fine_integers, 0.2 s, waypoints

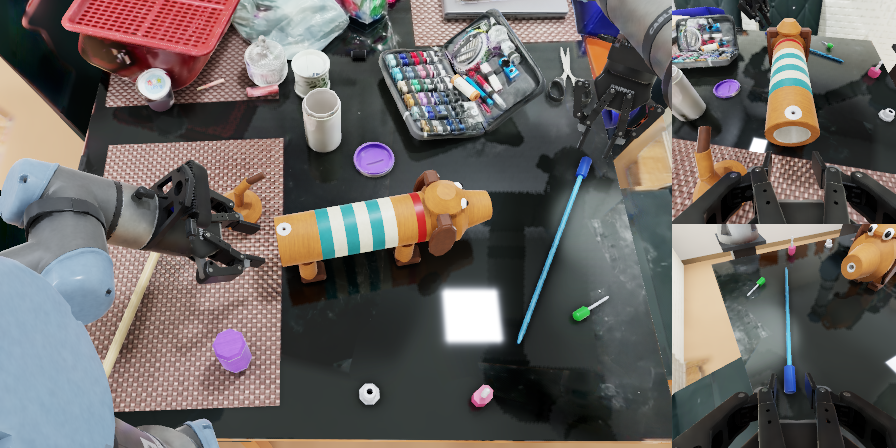R 580 -394 43, -60 30 -74, 44 90 0, 38. L 389 131 77, 14 -70 -70, -98 -19 0, 51. Camera 1 -7 854, 48 3 -88, 1 -100 -2
57975,-39352,4329,-5513,-23564,-2098,3770,38921,13095,7720,19469,-16028,8131,5128

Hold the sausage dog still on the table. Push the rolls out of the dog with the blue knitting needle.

56783,-38797,1750,-5498,-23535,-2098,3727,39263,10930,7726,19463,-16011,8122,5191
